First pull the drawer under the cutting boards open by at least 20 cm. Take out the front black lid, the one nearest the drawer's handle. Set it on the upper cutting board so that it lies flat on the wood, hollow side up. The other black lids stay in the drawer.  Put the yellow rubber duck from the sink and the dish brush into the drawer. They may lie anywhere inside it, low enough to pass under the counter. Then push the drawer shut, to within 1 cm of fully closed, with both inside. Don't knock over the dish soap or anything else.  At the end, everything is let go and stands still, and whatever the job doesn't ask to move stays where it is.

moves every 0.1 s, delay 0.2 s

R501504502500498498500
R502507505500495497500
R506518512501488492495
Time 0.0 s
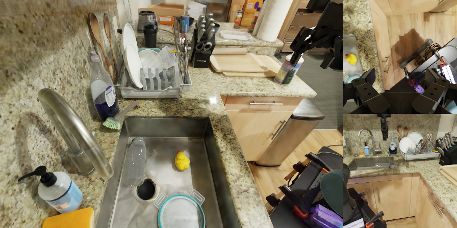C542 R604554364499600499600501492085

R509528518501482487495
R514542527502473481489
R517552534502467476489
R520560540502462472486
R521565543502458470487
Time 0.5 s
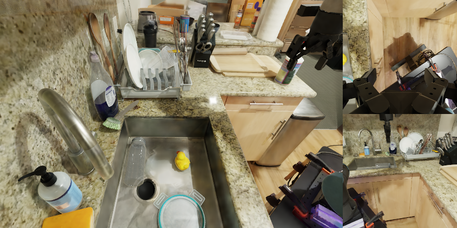C542 R607561370511599502599489508080

R522567544502457468485
R522568545502456468487
R522568545503456468485
R522568545503455468487
R522570545503456467485
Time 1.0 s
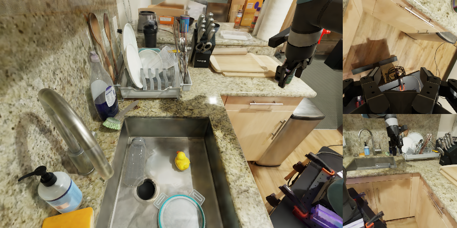C542 R613580384537591517578459547063

R522571546504456467487
R523574547507459467483
R519559535506469475485
R520559534508473477490
R517547525507480482492
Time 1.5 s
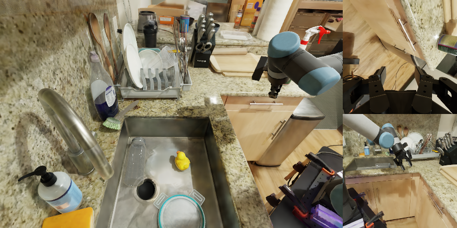C542 R618600399551575543534437570048

R519551529510483484492
R517543522510487488495
R518550527513488488495
R516542521511491490495
R520553527517493492494
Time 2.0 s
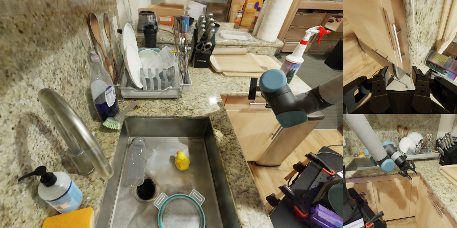C542 R623615409552561560509426567036

R523563532523495493495
R525567535526497495492
R525568535528498497492
R522558527524499498494
R518547519519500499495
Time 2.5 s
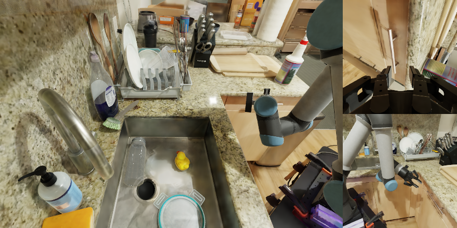C542 R628631420551543575500413550030

R512532511512500499500
R508520506507500499500
R504512502503500500500
R502507501
R501504500
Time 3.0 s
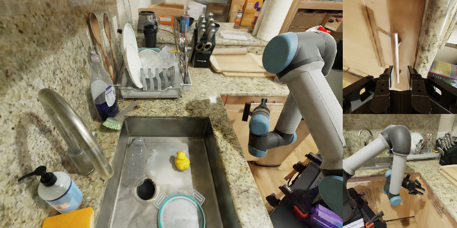C542 R632642425551529581499406535025

R501503499
R501502499
hold
hold
hold
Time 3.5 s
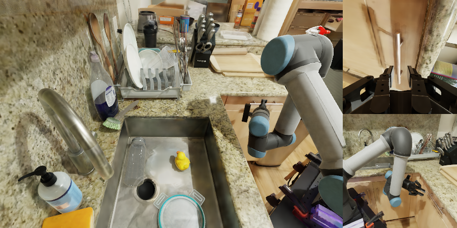C542 R632643425551529581500406534025

hold
R503502503503500500500
R506505507506500499500
R513511517512500499500
R520517526517500499500
R524517532516500499500
R526516536514500500500
R522512532509500500500
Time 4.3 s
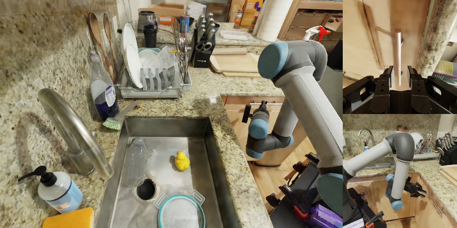C542 R636646429551521583500403525025

R519508528505500500500
R514505522
R511503518
R507502512501500499495
R504501508501500499495
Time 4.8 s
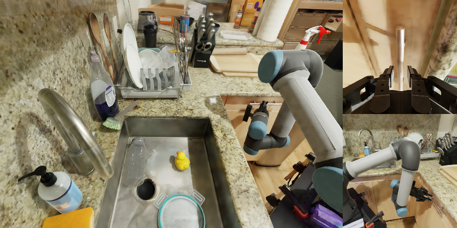C542 R642649438551515584500402518025

R502501505500500499495
R501500503
hold
hold
hold
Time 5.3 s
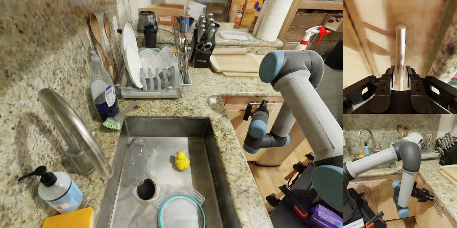C542 R643649439552515584499402518020

hold
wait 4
R500499500501500501480
R500499500501500501480
R500499500501500500480
hold
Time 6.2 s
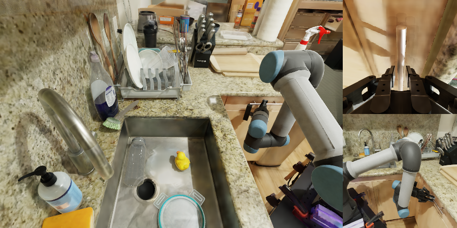C542 R643649440551515584499402518020

R500500500500500500490
R500500500500500500490
R500500500500500500490
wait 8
R500500497497500500490
R500500495494500500490
R500500491488500500490
R500500488483500500490
R500500484480501500490
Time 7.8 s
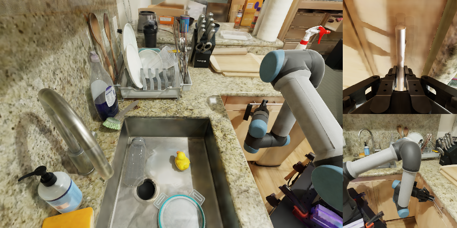C542 R643649439551517584499402520011

R500500481477501500490
R500501478476501500490
R500501477476500500490
R500501476476500500490
R500501475476500500490
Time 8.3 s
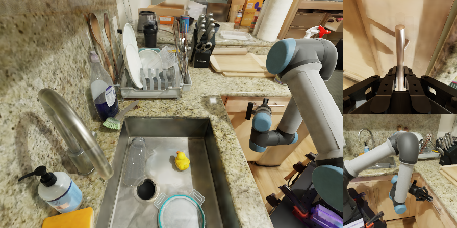C542 R643649435552535578499409541011

R500501473475500500490
R500502471475500500490
R500502466474500500490
R500502462474500500490
R500502459473500500490
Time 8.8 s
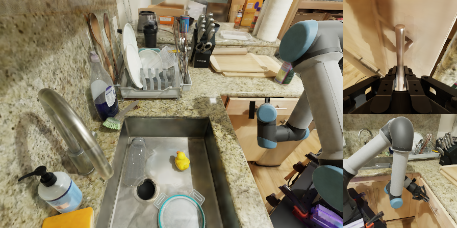C542 R643649427552553567499422563011

R500503457473500500490
R500503451476500500490
R500503445480500500490
R500503438485500500490
R500503433489500500490
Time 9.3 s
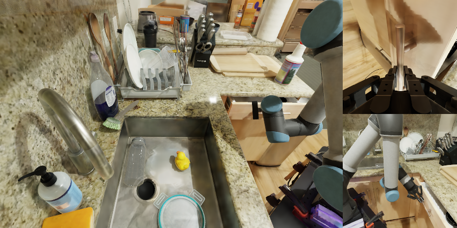C542 R643649416552568551499440580011

R500503430493500500490
R500503428495500500490
R500503427496500500490
R500503427496500500490
R500503435496500500490
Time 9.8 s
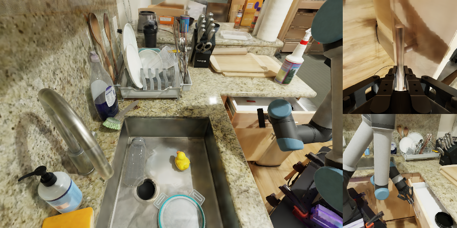C542 R643649396552572546499447585011

R500503442496500499490
R500503454497500499490
R500503463
R500503475498500500514
R500503483498500500512
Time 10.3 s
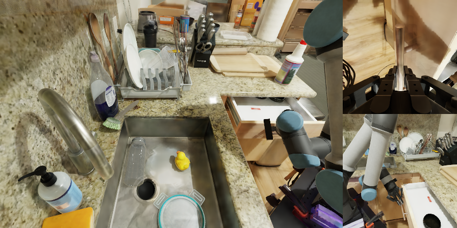C542 R644649380553573544499448586011

R500503489498500500512
R500503493498500500512
R500503495499500500508
R500502496
R500502497
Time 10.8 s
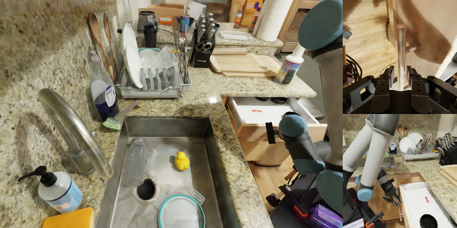C542 R644649376553573544499449586023

hold
hold
hold
hold
hold
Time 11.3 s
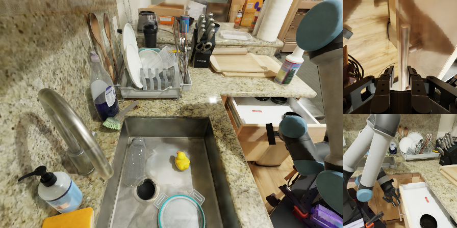C542 R644650375552573544499450586023

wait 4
R497495498
R494491496
R488480492499500501500
R483469489499501501500
R487459497498505506500
R493452505496509510500
R507448521494515518500
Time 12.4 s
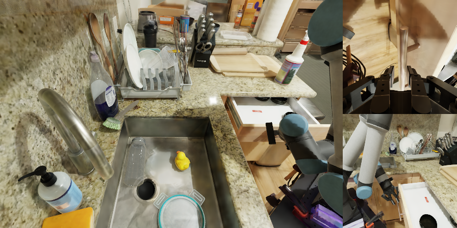C542 R641645373552574542500451587023

R519446535492520524500
R536456548490525530500
R549465558488529534500
R560477563487531536500
R567486567487532538500
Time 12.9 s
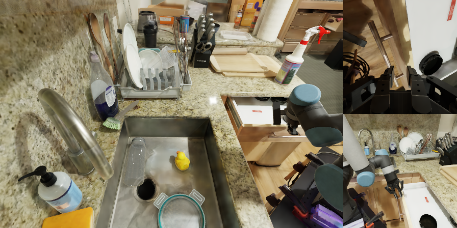C542 R645633382540588526526462589023

R566496563488531535505
R563504559489528533505
R551519546492522525505
R539531536494517519505
R526533524496511512500
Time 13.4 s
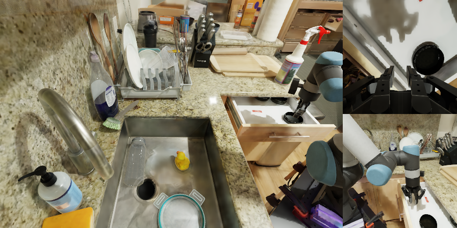C542 R662632401510599504561491578026

R517532515498507507500
R510522509499504504500
R506513505
R504506504
R504501503
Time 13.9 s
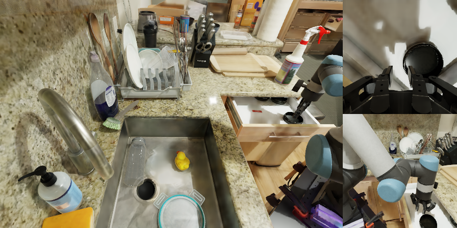C542 R668641406500600499569501573028

R503499503
R503498503
R503498503
R502498502
R502498502
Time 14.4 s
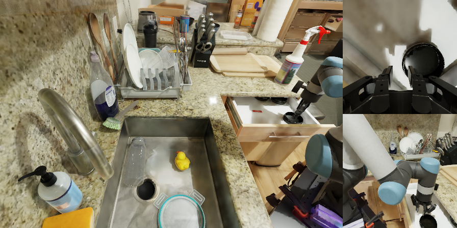C542 R668642406499600499569501572028

hold
hold
hold
hold
hold
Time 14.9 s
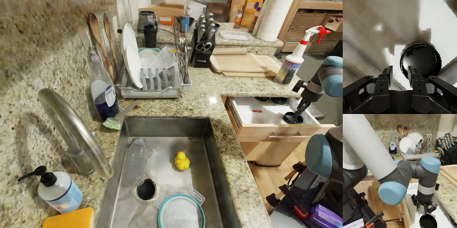C542 R669642407499600500569501572028

R499505499
R500510499
R500519499500499499500
R501527499
R501530498
R500531498
R499528498
R499525498
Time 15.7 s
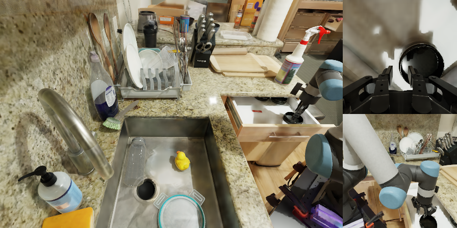C542 R669648407500600500569500572028

R499519498
R499513498
R499509497
R499506497
R499504497
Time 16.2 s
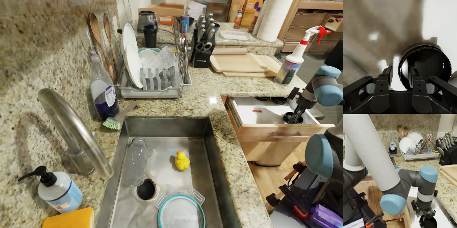C542 R669653407500600500569500572028

R499503498
R499502498
R499502499
hold
R499500500500500500472
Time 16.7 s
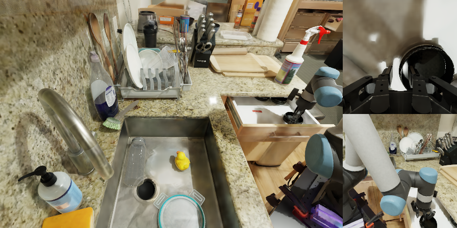C542 R669654407500600500569500573028

R500500500501500500472
R500499500501500500472
hold
R500499500500500500483
R500499501500501500492
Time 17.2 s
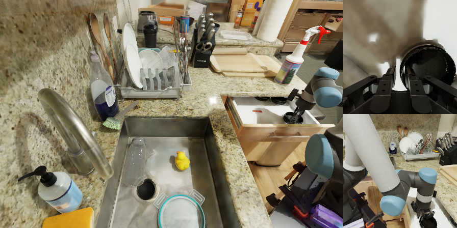C542 R669654406500600500569500573008

R500499501500501500492
R500499501500501500492
hold
hold
hold
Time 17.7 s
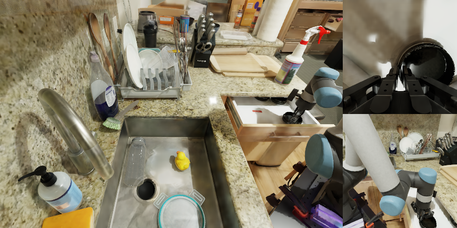C542 R669654406500600500569500572008

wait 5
R498494499
R496488499
R490470498
R484454497
R477433495
R471417494
